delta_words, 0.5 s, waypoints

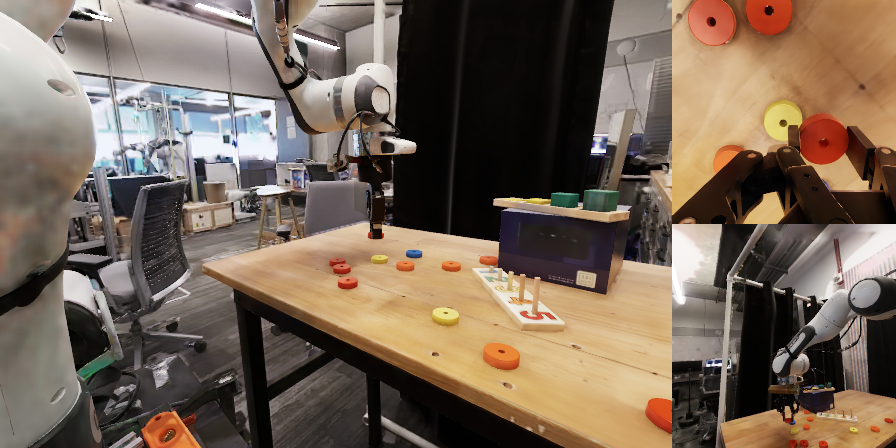R 84 170 728, 0 100 0, 0 0 100, 35. Camera 231, -1 20 98, 100 3 0

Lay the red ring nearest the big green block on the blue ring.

R right 75 down 5 away 5 tipright 1 close 35
